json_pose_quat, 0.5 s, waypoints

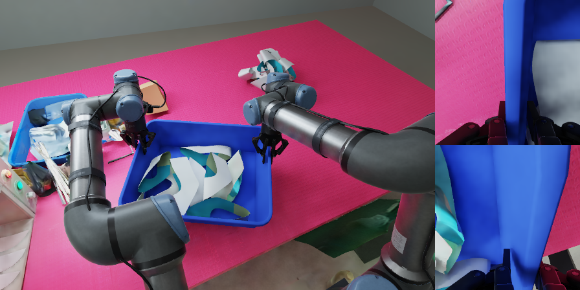R 513 -346 169, -38 24 -89, -54 -84 0, 23. L 780 70 164, -14 9 -99, -54 -84 0, 24. Camera 48 98 943, 60 -30 -74, -45 -90 0
{"right": {"position": [0.513, -0.346, 0.169], "rotation": [0.063, -0.934, 0.273, 0.221], "gripper": 0.023}, "left": {"position": [0.780, 0.070, 0.164], "rotation": [0.024, -0.956, 0.280, 0.082], "gripper": 0.024}}

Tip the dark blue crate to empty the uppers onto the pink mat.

{"right": {"position": [0.526, -0.376, 0.182], "rotation": [0.053, -0.946, 0.252, 0.197], "gripper": 0.000}, "left": {"position": [0.773, 0.052, 0.179], "rotation": [0.016, -0.964, 0.260, 0.056], "gripper": 0.000}}
